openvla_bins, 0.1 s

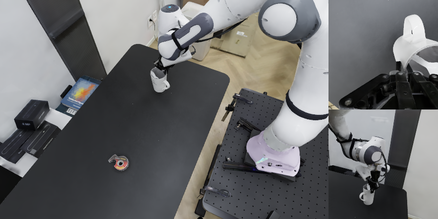R 7 -198 1035, -4 53 85, -91 33 -25, 6. Camera 944, 0 -51 -86

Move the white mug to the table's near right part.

130 127 129 128 121 115 0
